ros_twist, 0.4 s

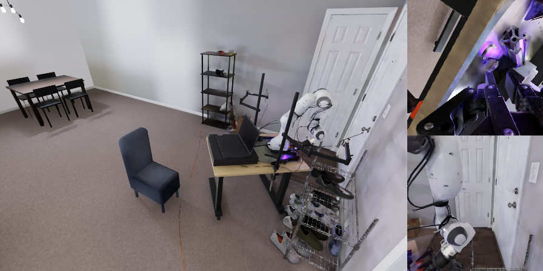R 94 -73 42, -84 5 -53, -48 -50 72, 19. Camera -1028 -1585 1211, 9 85 -52, 99 -11 0

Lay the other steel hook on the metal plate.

twist: {linear: {x: 0.187, y: -0.042, z: 0.055}, angular: {x: -0.23, y: -0.16, z: -0.16}}
gripper: {position: 0.019}
